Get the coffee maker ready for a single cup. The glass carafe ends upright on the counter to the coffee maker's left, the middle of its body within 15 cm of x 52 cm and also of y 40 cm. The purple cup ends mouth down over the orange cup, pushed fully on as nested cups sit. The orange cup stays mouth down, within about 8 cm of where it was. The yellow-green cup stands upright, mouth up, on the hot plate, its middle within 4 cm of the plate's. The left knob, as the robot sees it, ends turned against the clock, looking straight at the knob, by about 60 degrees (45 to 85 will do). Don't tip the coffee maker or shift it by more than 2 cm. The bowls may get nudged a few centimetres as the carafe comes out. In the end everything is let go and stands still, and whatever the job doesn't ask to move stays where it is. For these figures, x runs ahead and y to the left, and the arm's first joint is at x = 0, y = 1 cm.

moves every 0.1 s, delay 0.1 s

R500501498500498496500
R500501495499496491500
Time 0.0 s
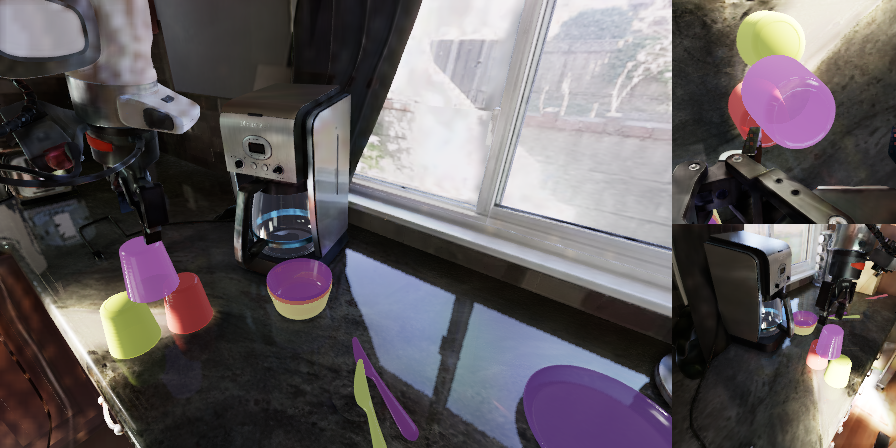C528 R429559356481597511429478567088e390452248

R500502491499492485500
R499503487499490479500
R499507485499491479500
R499510484499493481500
R501518487500496487500
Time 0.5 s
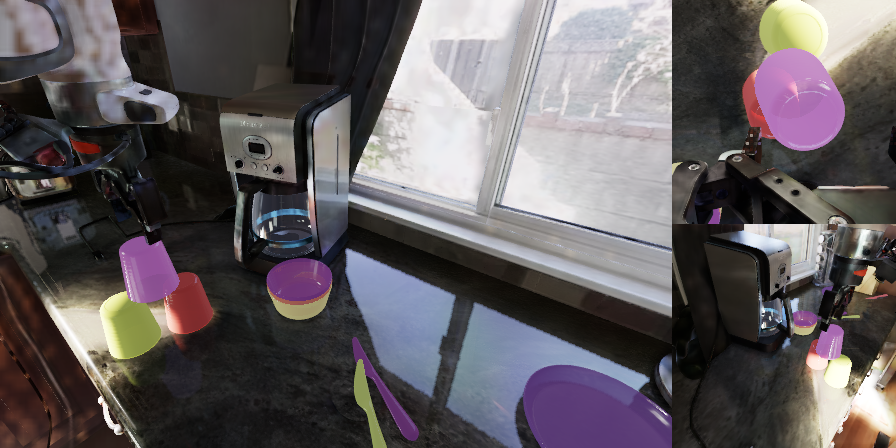C528 R428563354500600508418495557088e387452247

R504525491500499491500
R506526494500500495500
R507524496500501497500
R507520498
R507516499
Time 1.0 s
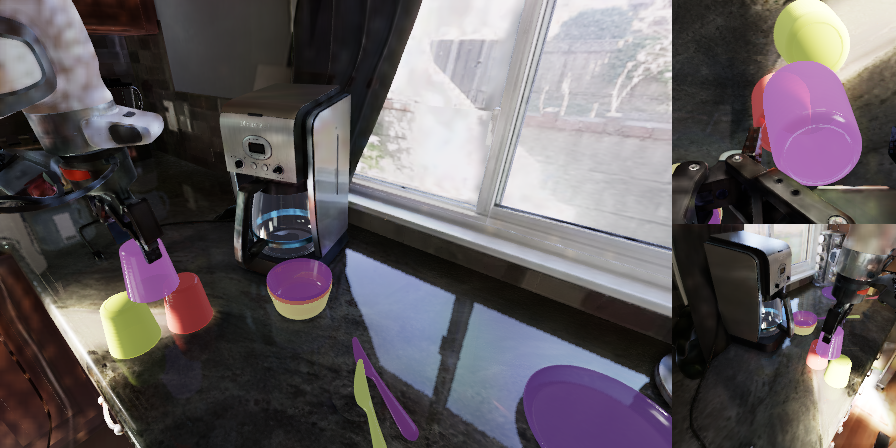C528 R428571353504600509417498556088e387452248

R506510499
R505506499
R504502498500501497460
R504501498500501497460
R504501498500501497460
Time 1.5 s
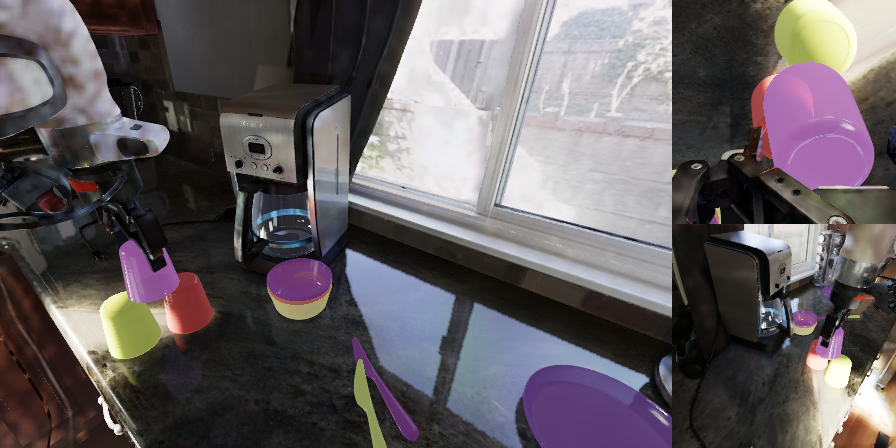C528 R429573353504600508417498556072e388452249

R504501497500501497460
R503501497500501498460
R502501497500501499460
R502501497500500499460
R501501497500500499460
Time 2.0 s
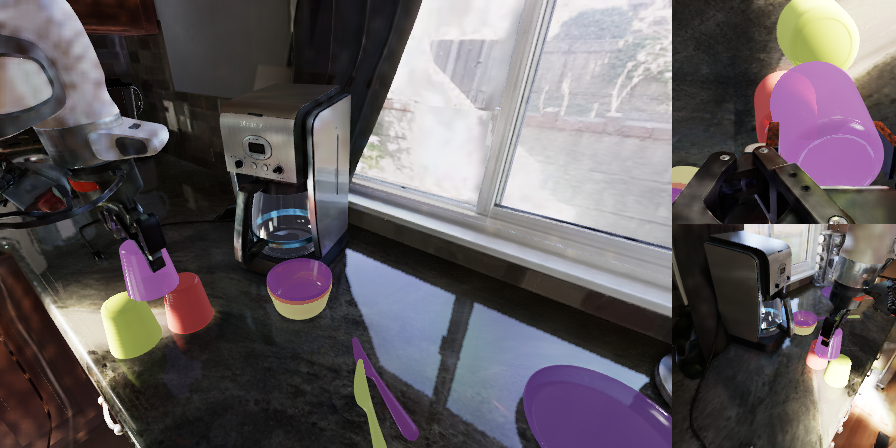C528 R430573354506599509418500557064e388452249

R500501497
R500501497
R499501497
R499501498
R501492500
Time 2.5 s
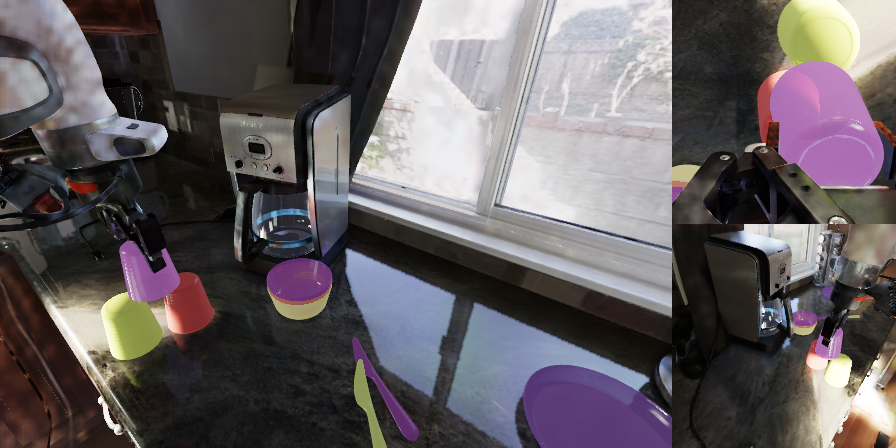C528 R430573353507599509418500557064e387452249

R503484501
R513484506
R522485512
R526489516
R526494518
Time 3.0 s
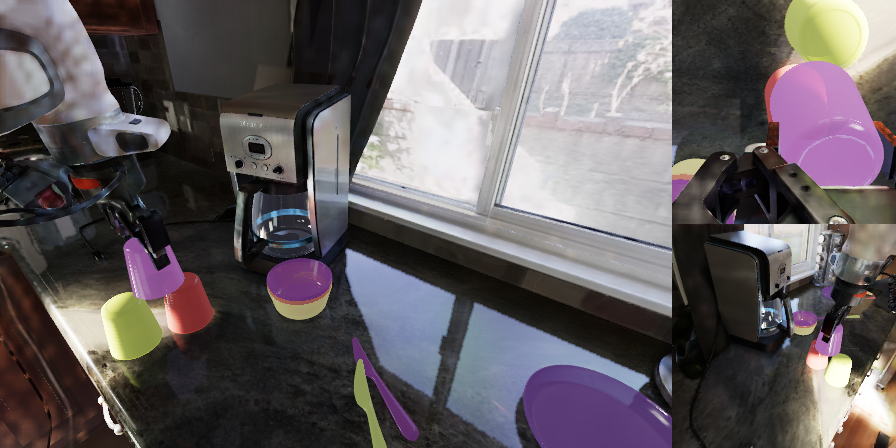C528 R434570353509599510419501558064e387452249

R518497516499498503490
R511497514498498503490
R506496512499497502490
R504494511499497502490
R503493509499497502490
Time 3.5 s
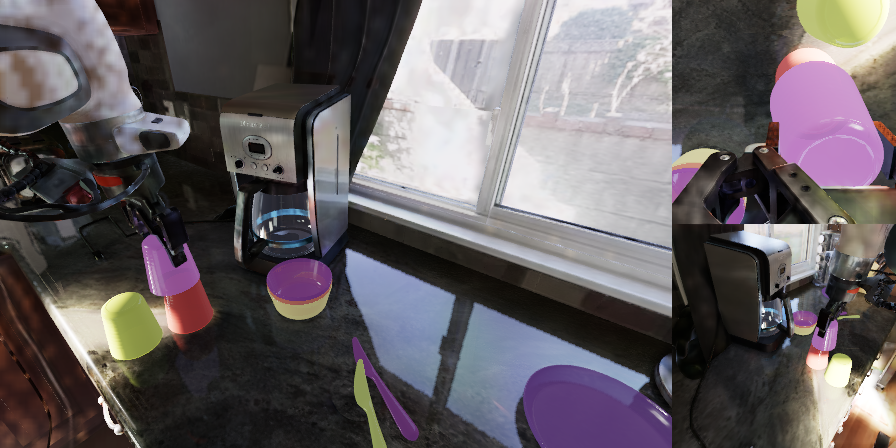C528 R438571355508599509419501559064e390452252

R503493509499498502490
R503494508
R501497506
R499500504
R497501502
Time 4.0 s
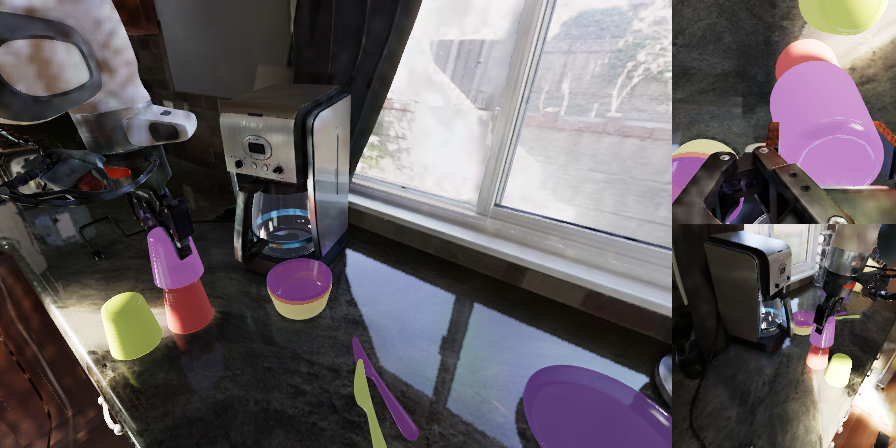C528 R439569357507599508418501557064e391452254

R496501500
R497500499
R498499499
R499499499
hold
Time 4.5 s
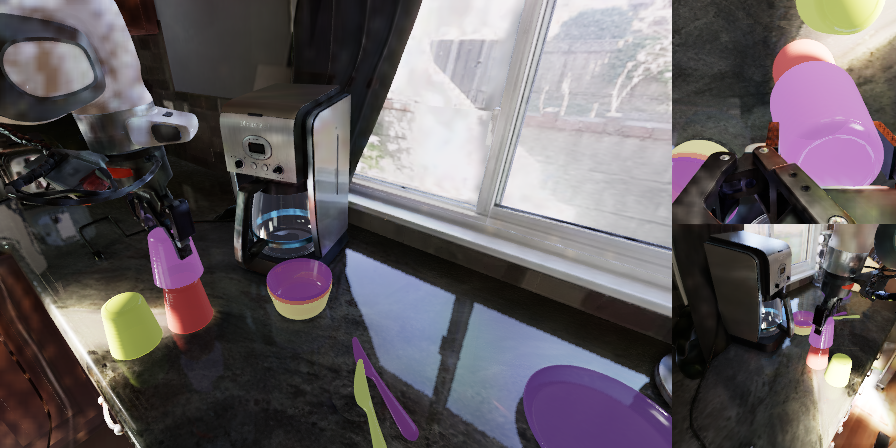C528 R439570358506600508418500557064e392452254

hold
R499499499
R499499499
hold
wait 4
R499500498
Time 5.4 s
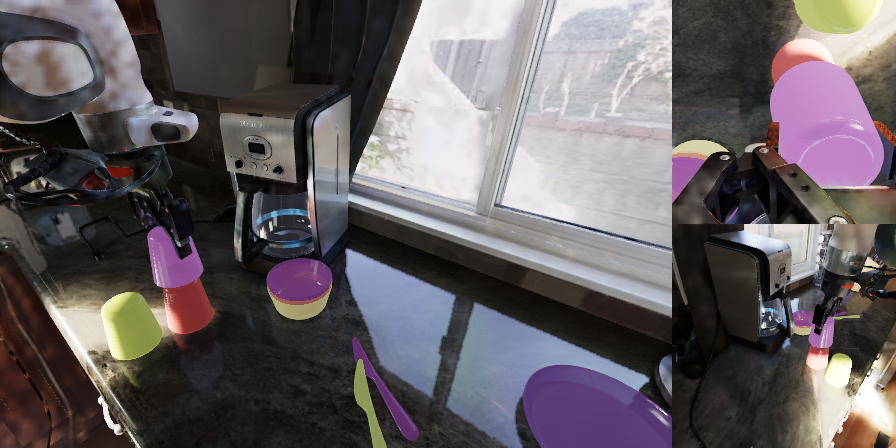C528 R439569358506599508418500557064e391452254

R499501498
R499501498
R499501498
hold
hold
hold
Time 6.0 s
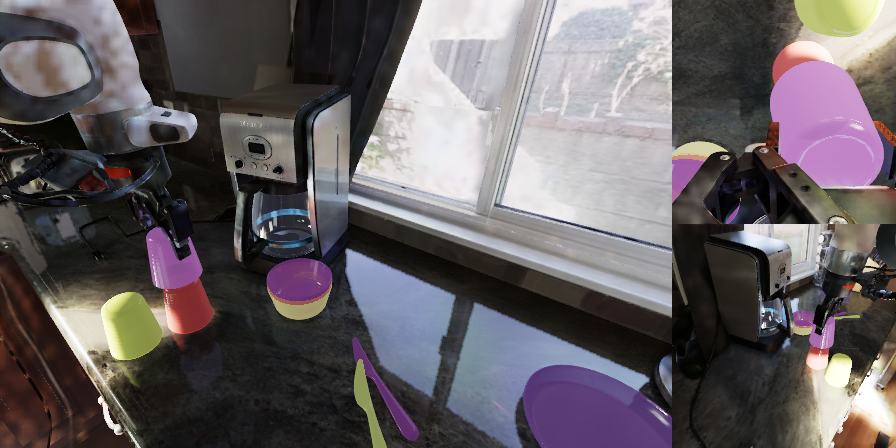C528 R438570357506600508418500557064e391452254

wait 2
R501510502
R501520503
R502530504
R503538506
R503543507
R504545507
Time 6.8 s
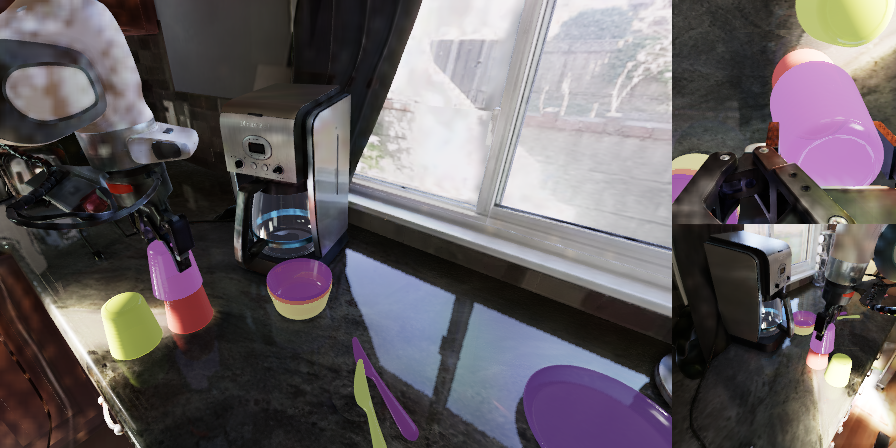C528 R438577356505600508418499557064e393453257

R505540507
R505534507
R506527507
R506523506
R506516505
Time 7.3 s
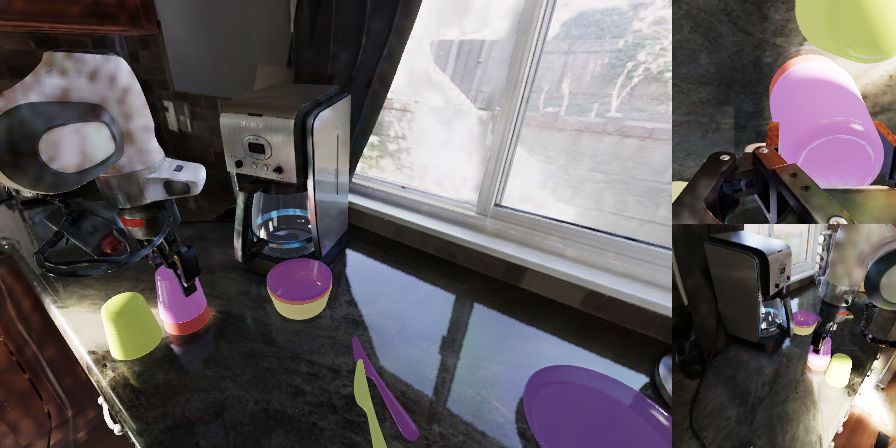C528 R437589357504600508418499557064e398454264

R506511505
R511503498
R515499492
R521500484
R523500478
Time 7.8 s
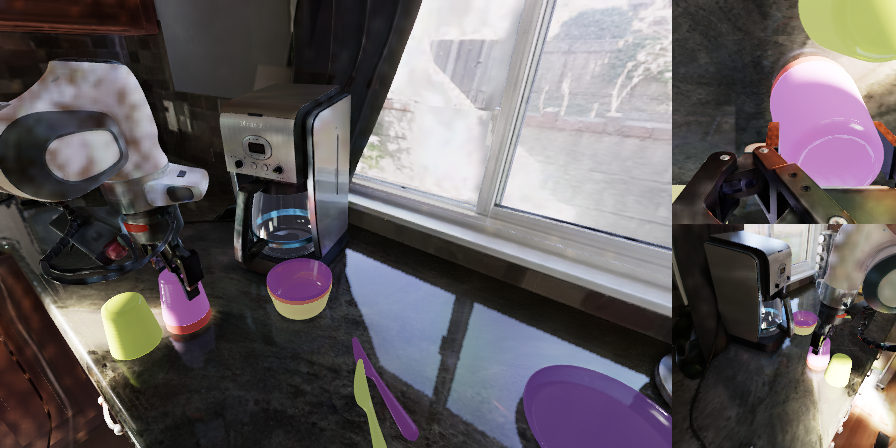C528 R439589356504600508418499558064e399454264

R520500480
R517500482
R514501484
R513501486
R512501488
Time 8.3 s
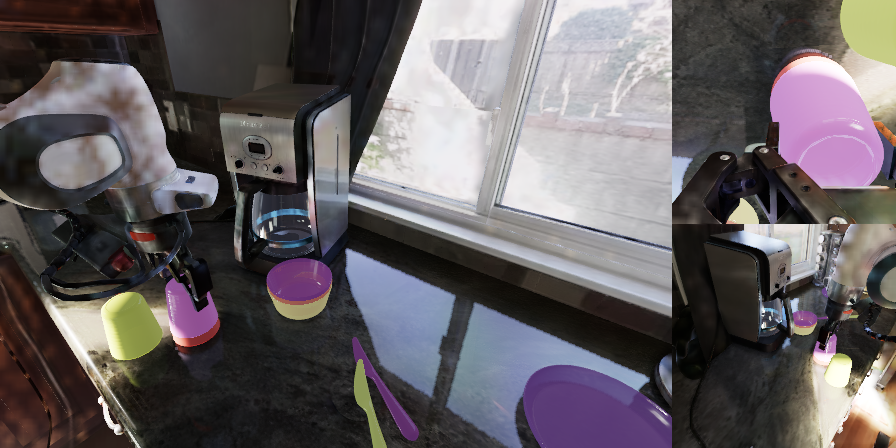C528 R445589349505600507419500558064e398453262

R510501491
R509503492
R509504493
R509505492
R510506492
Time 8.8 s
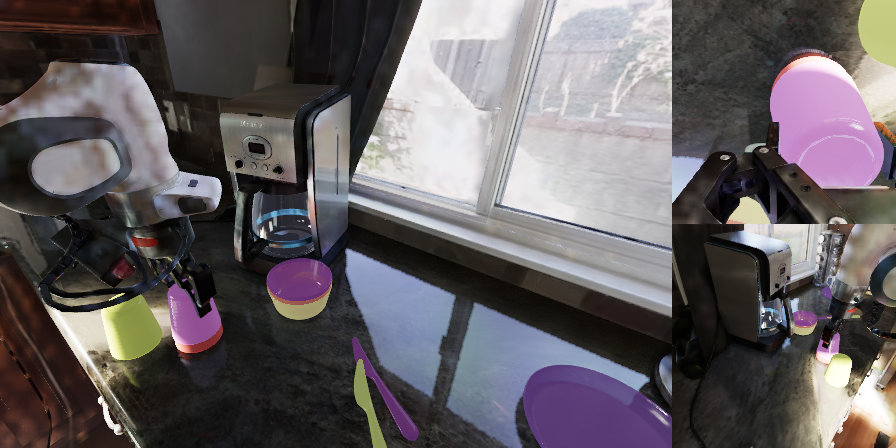C528 R447589347505600507418500558064e398453260

R508506493
R507506494
R505506495
R505506496
R505506496
R505506496
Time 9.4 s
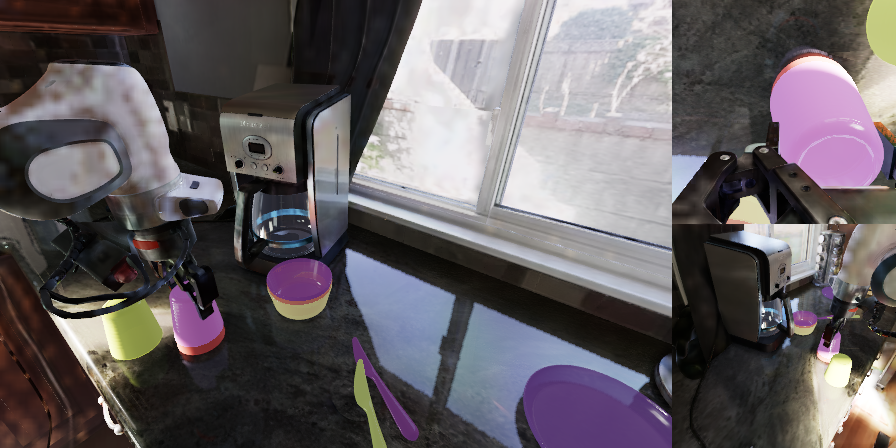C528 R448589346506600508418500558064e398453260

R504506496
R503506497
R502506497
R501506497
R501503498
R500500500
R500500500500500500520
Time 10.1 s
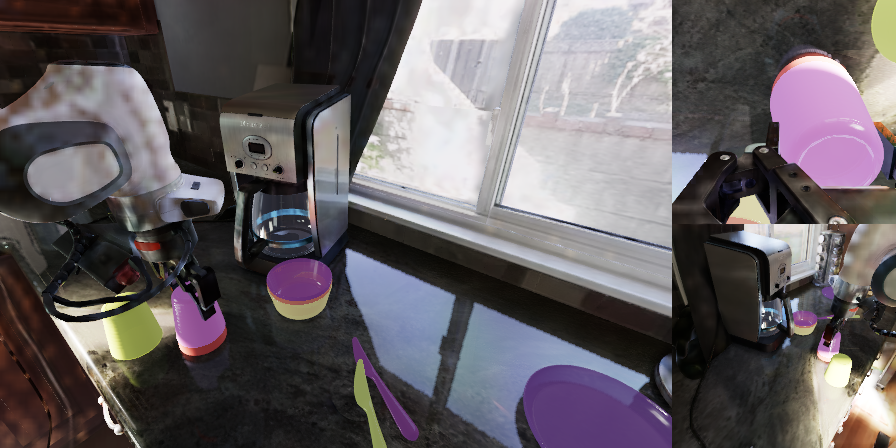C528 R449589346506599509418500558064e398453260

R500500500500500500520
R500500500500500500520
R500500501500500500513
R501498502
R501498503
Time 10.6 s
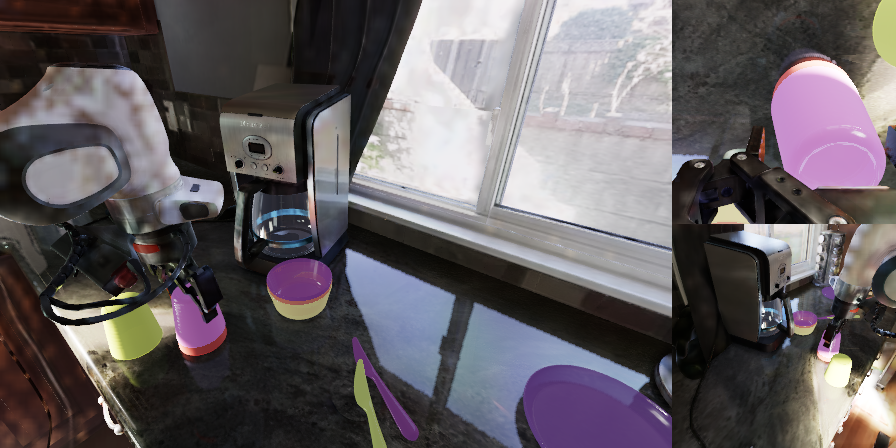C528 R448590345506599508418500558084e398453260

R501498503
R501498503
R501498503
R501498503
R501498502
R500499502
R499486500
R498473498
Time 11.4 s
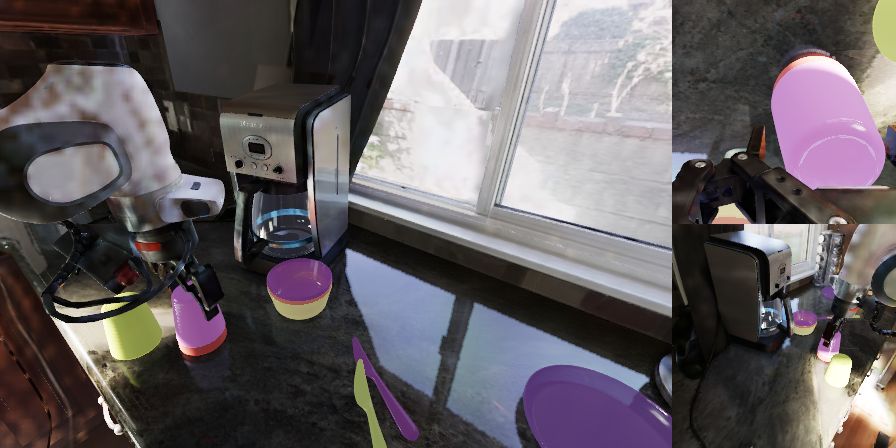C528 R449589346506599509418500558084e397453258

R498462497504495502500
R497455497507491504500
R497462497511486505500
R497471497514482507500
R496480497515480508500
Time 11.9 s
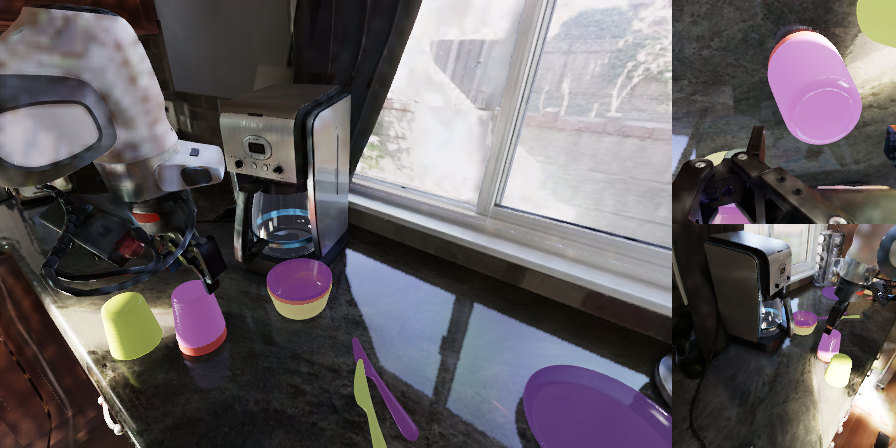C528 R450575348501598521412491547084e393452251

R496487497516479508500
R497490500516479508500
R497491503516479508500
R500493507516479508500
R503493512516478508500
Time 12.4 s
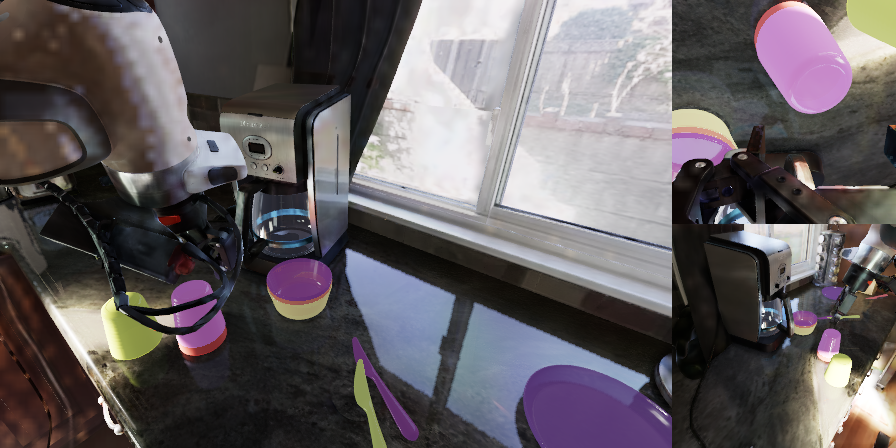C528 R451570348485590540405476520084e396452245

R509494518517478508500
R514498522516478508500
R520504526516479508500
R524509528515479507500
R527514530514479507500
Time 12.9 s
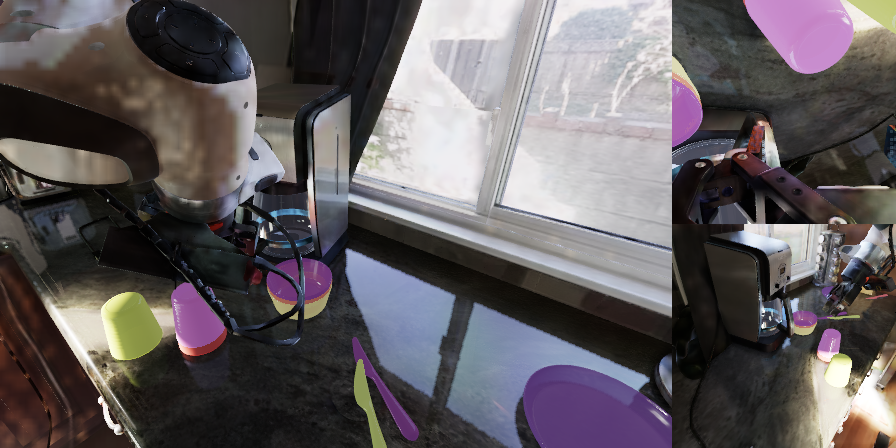C528 R454565354464575555407465486084e404454251

R529516531514478506500
R530518532514478506500
R531519531514478506500
R532518530513478506500
R533516528513478506500
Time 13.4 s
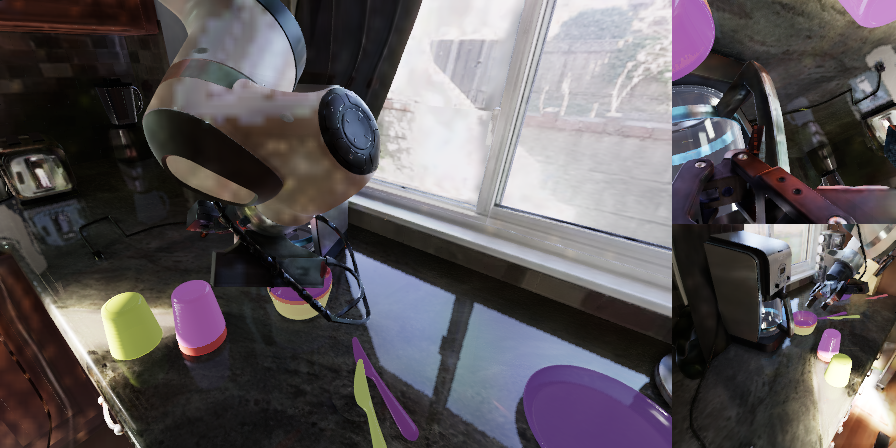C528 R463565366441556558419466452084e417461274

R529498526513478506468
R524481525513478507468
R509484527509483505463
R497493528505487504473
R492505520501492502482
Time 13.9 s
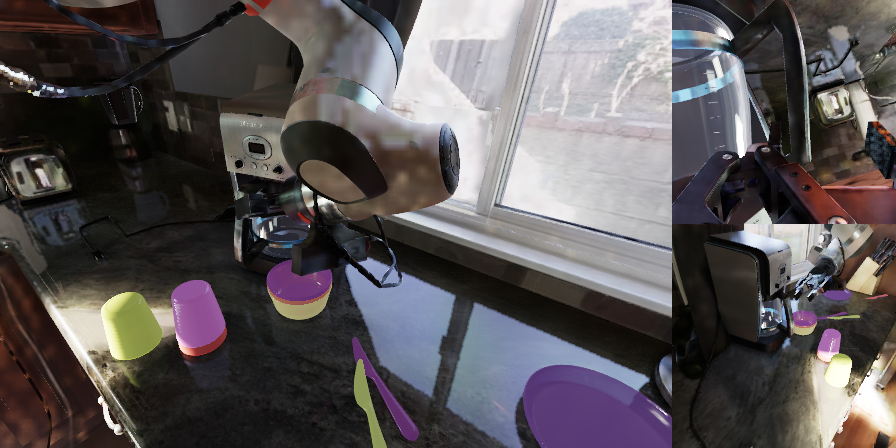C528 R469558375428543554432472432052e427470287

R492511512498495502492
R497512503497497502500
R500511499497498502500
R501510498497499501500
R501509497497499501500
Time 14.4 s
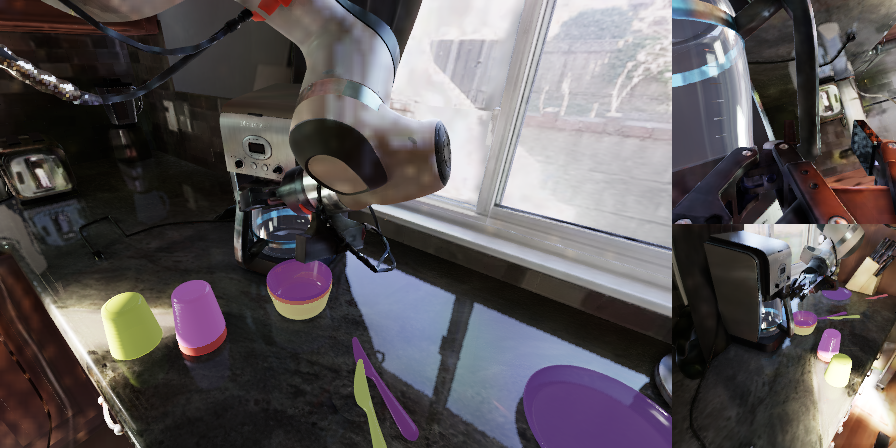C528 R467559378426542552435473429044e428472289

R501509497497499501500
R500507498497499501500
R501504498
R500501499
R500499499
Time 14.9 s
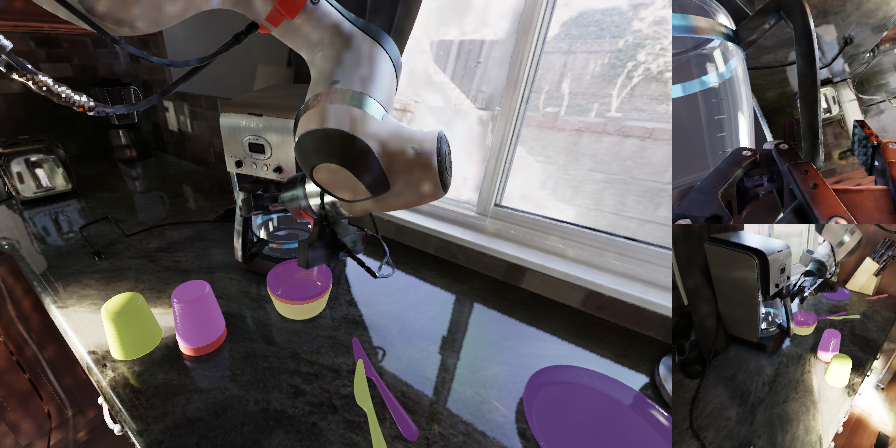C528 R467561378425542551436471429044e429473291

R499498499
R499499498
R498500498
R498500498
R498500499
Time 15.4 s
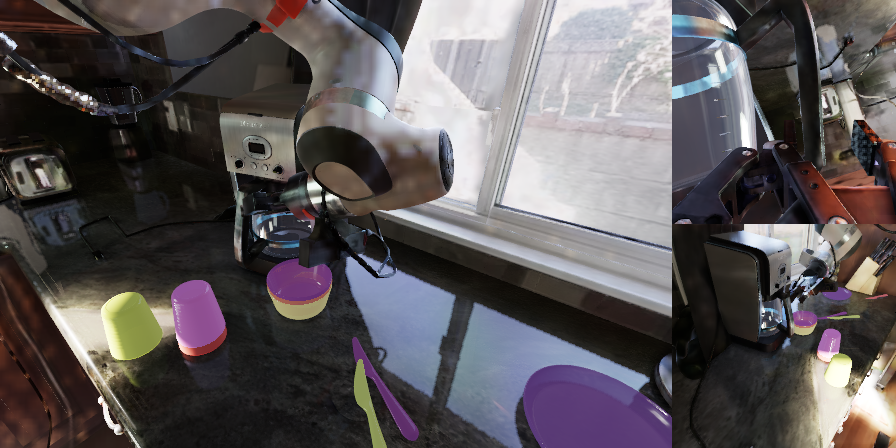C528 R467561378425542550436470429044e429474291

R498499499
hold
hold
hold
hold
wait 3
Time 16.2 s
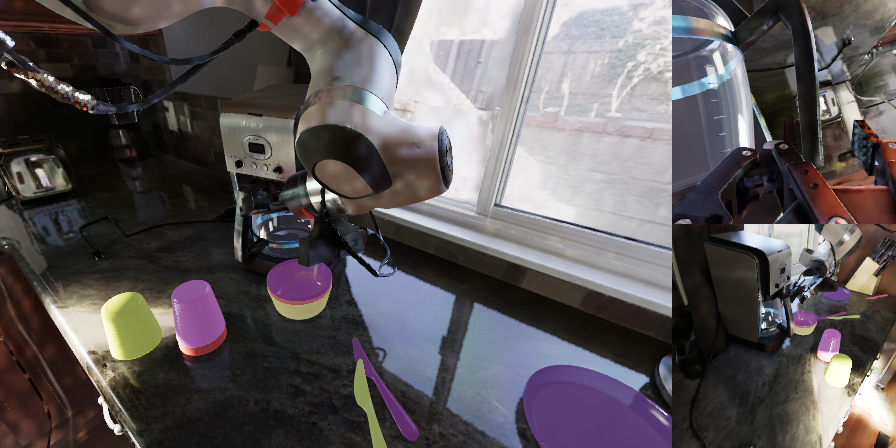C528 R467561378425543550436470429044e429473291

hold
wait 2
R493505505500502500500
R488508511
R483511517500503500500
R480512521501504500500
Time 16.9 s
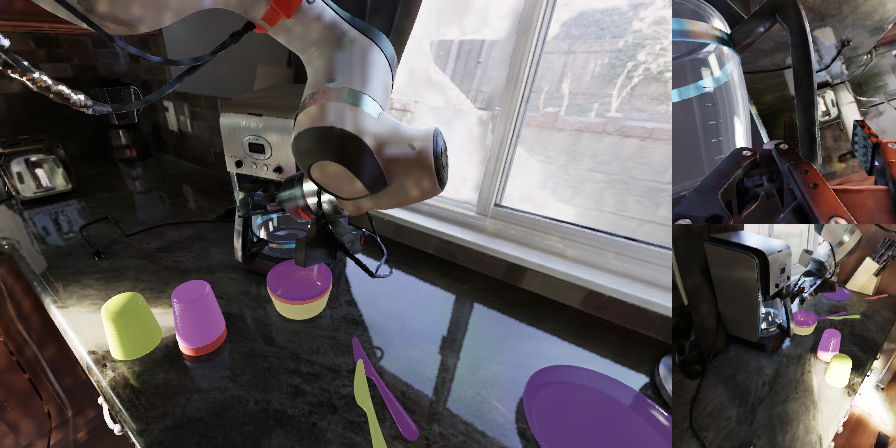C528 R463563379424544549436469429044e428473291

R479512523502504500500
R480511522502504500500
R485508519502504500500
R489505516503504500500
R493503513503504501500
